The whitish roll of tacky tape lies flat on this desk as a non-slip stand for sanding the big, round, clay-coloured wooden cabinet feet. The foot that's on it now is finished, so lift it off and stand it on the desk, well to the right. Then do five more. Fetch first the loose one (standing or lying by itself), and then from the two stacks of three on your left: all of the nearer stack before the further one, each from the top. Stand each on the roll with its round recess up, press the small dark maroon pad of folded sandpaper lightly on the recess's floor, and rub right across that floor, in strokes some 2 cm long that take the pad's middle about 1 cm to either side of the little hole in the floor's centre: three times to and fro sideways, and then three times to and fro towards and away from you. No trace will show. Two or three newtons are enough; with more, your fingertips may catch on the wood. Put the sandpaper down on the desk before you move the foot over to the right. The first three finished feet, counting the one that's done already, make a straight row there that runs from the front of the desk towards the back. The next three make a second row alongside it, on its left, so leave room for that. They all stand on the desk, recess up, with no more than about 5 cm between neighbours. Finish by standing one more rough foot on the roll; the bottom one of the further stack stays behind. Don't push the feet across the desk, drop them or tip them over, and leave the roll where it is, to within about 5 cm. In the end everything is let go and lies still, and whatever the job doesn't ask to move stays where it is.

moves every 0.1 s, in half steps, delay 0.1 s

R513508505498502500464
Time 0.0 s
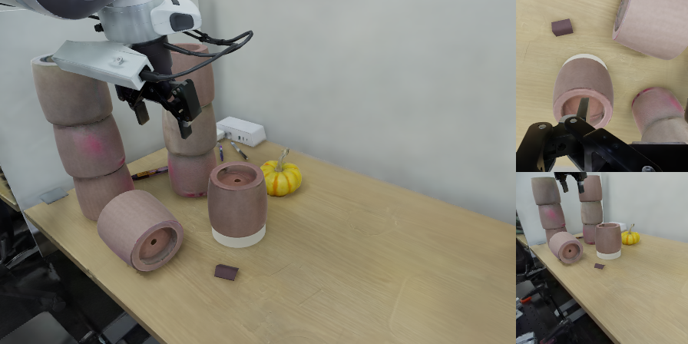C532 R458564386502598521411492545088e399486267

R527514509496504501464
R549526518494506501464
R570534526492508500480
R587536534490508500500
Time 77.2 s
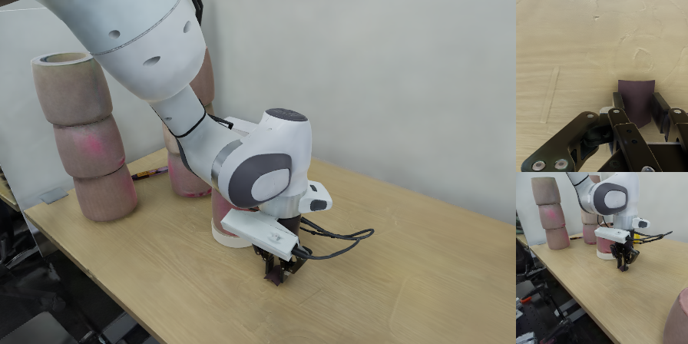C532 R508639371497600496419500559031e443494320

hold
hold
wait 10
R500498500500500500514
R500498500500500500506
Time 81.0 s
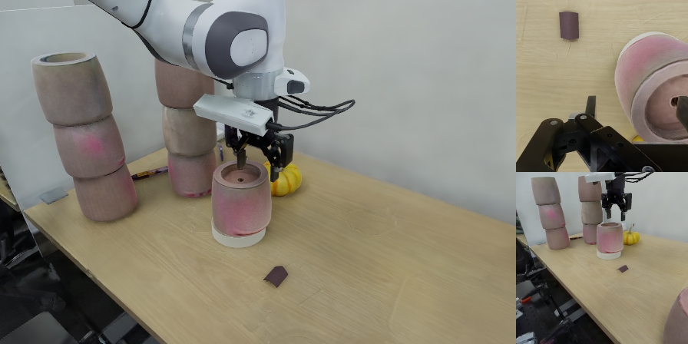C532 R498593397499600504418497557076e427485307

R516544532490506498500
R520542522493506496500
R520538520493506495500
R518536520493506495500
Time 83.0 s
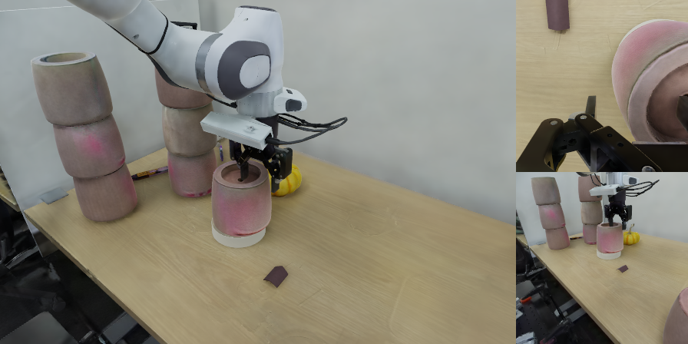C532 R500604403500600500419500559076e432489317

R497494493
R495496495
R493496495
R493496495
R495496493
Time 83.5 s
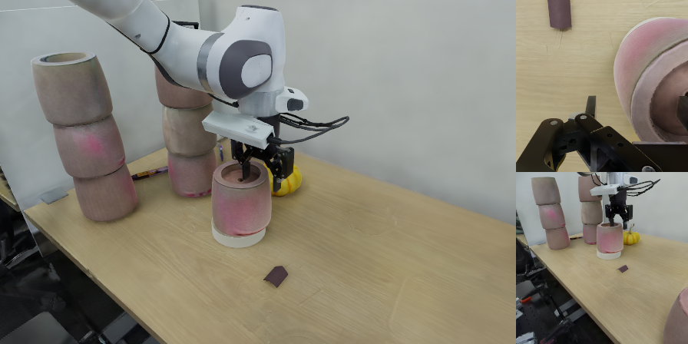C532 R500604403500600500419500559076e433489317

R497496493
R497496495
R497496495
R496494497
R498496498
R498496498
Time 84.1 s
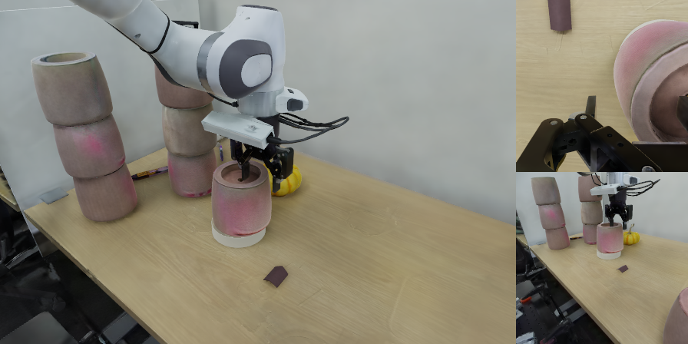C532 R500604402500600500419500559076e433489317

hold
hold
hold
R498504498
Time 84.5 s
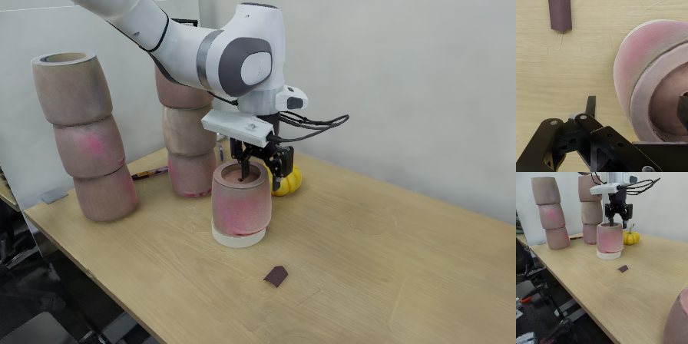C532 R500603402500600500419500559076e432489316

R498504500500496500488
R498504500500494500488
R498504502500494500460
R500502502500494500460
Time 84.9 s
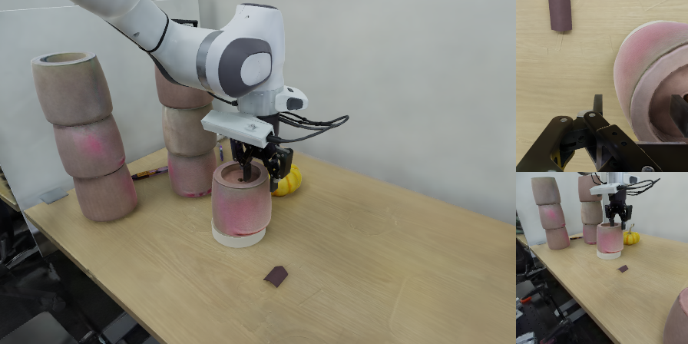C532 R500603402500600500419500559064e432489316

R500502502500496500460
R500502502500496500460
R500502502500498500468
R502502502500498500476
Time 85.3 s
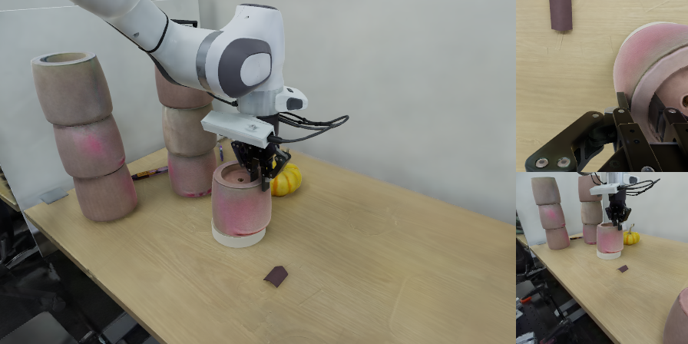C532 R500604402500600499418500557024e432489316

R502502500502498500479
R502502500502500500479
R502492500502500500479
R502482500
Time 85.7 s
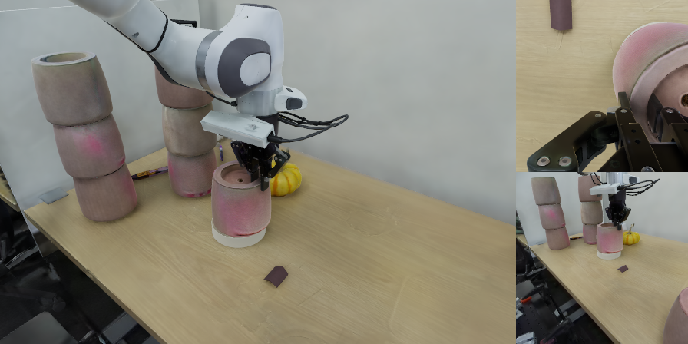C532 R500603402500600499418500557021e432489316

R502468500
R502454500
R502454500
R502454502
R505456505
R507458507
R507458507
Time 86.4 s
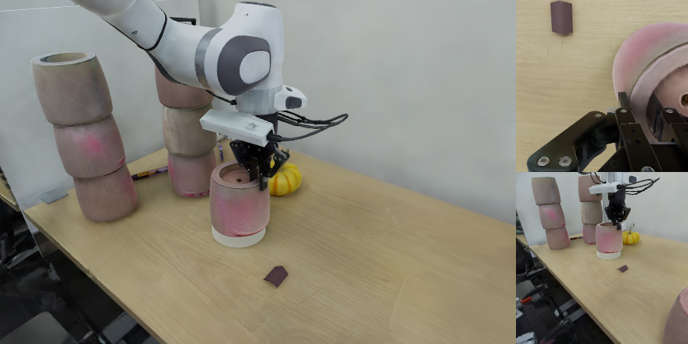C532 R499603401499600498417500556021e432488316

R507460507
R507462507
R505472505
R503486505
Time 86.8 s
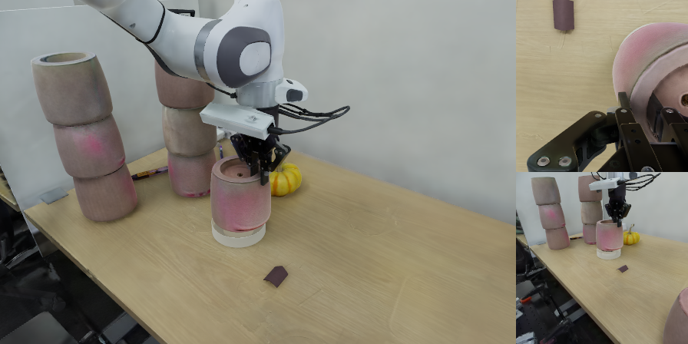C532 R500599402500600500418500557021e431488315

hold
R499508504
R497510504
R499510504
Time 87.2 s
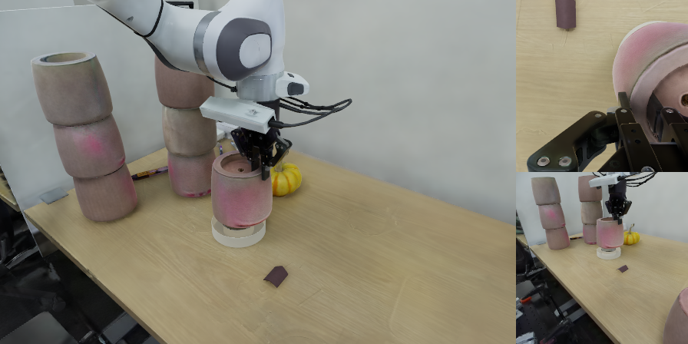C532 R500597402500600500418500557021e431487314

R499510504
R514510491
R527508477
R549506459
R564502443
R572502435
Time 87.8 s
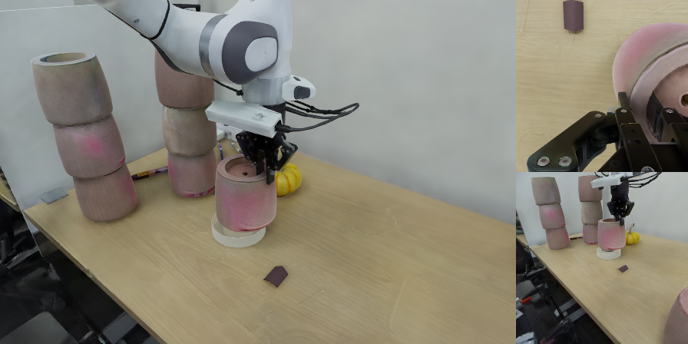C532 R504597398500600499418500557021e432488313

R573502433
R568502434
R563502437
R563502439
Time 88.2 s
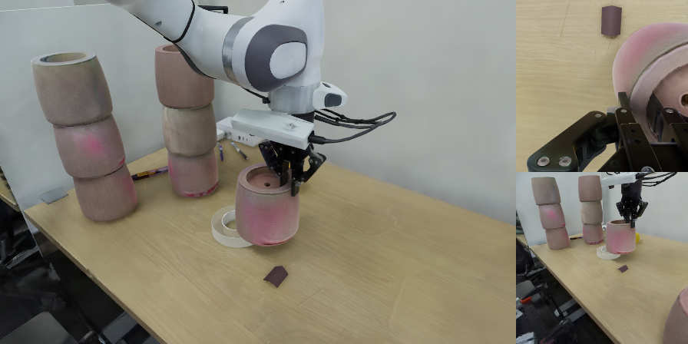C532 R516597387500600499418501557021e434488311

R563502441
R565502441
R569502442502502500490
R572500445
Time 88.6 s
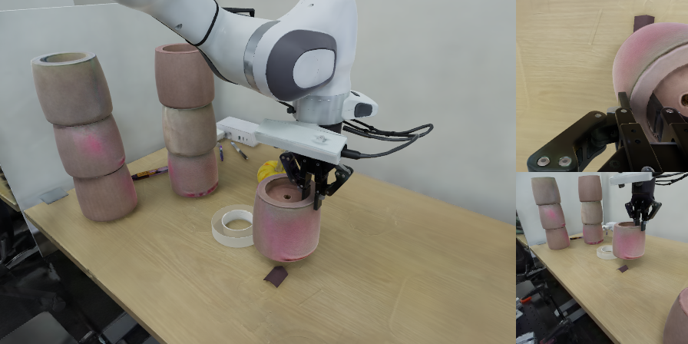C532 R525597377500600499418501557021e436488310

R576500448
R578500448
R578500448
R578500446
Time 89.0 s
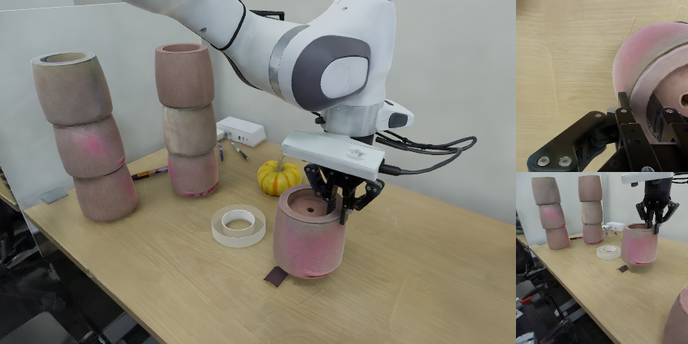C532 R534597368501600499418501557021e438488309

R576500446
R576498446
R576498446502502502490
R576498446
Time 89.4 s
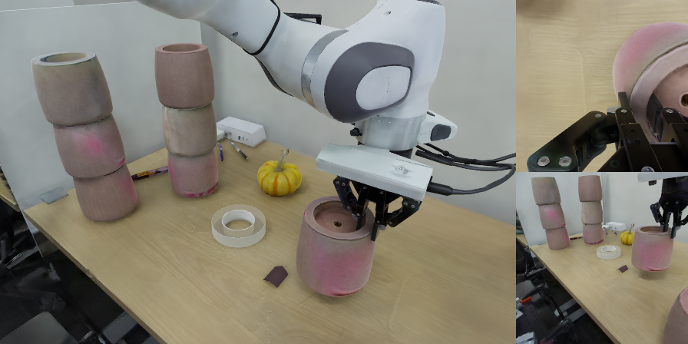C532 R546597356501600499418501558021e443490309

R578500444
R578500444
R580500445
R580500445
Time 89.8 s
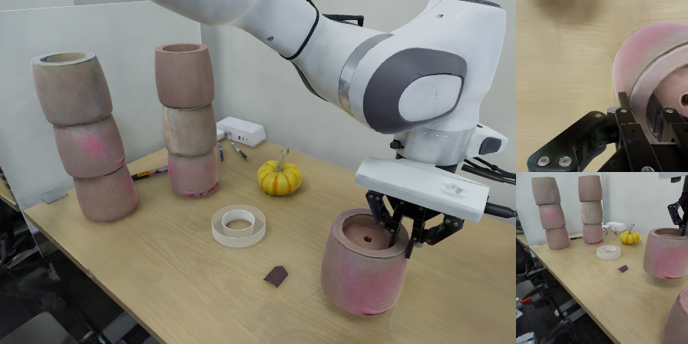C532 R555597348501600499419501558021e447492309

R580500445
R580500445
R580500445502502502490
R580502445
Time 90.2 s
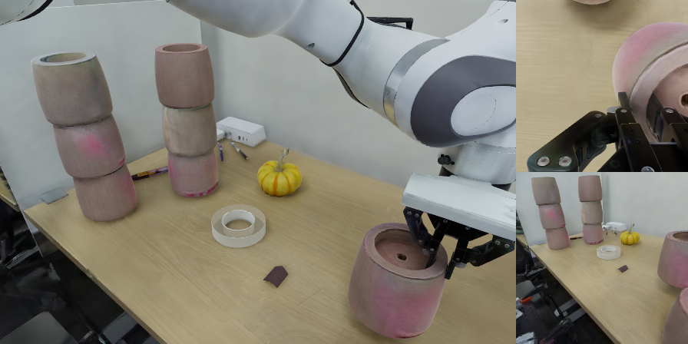C532 R566597337501600499419501558021e454495309

R583504443
R580510445
R578516446
R558514467
